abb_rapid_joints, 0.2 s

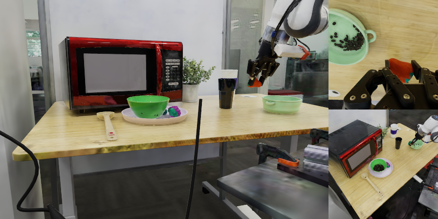R joints -98 16 62 -152 -51 179 19, 455 -175 125, 37 -1 -93, 13 99 4, 48. Camera -178 673 219, 82 -54 -20, -55 -84 0
MoveAbsJ [-97.6,16.4,62.4,-152.0,-51.4,179.1,19.2], vmax, fine, tool0;
g_MoveTo 47.6;

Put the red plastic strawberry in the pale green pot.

MoveAbsJ [-102.4,21.7,63.5,-148.0,-51.7,174.7,13.1], vmax, fine, tool0;
g_MoveTo 8.2;
